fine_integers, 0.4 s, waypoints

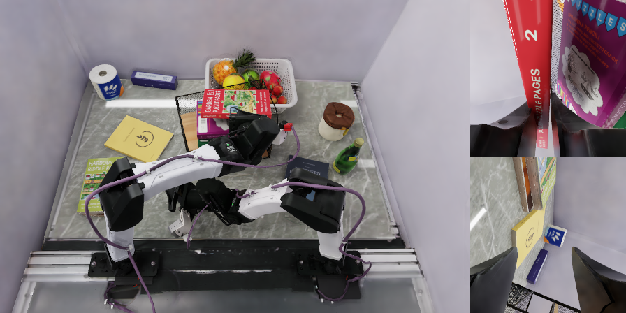R 199 179 128, 16 93 -34, -2 35 94, 64. L 361 -22 298, 96 -4 -29, -29 -2 -96, 15. Camera -187 9 973, 51 -3 -86, -2 -100 3
19851,17934,12843,1149,24641,17139,6404,36098,-2224,29823,-14209,14376,-11006,1525

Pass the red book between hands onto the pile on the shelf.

19076,18326,11963,788,25042,16732,6442,36013,-956,27438,-14191,13843,-10213,0
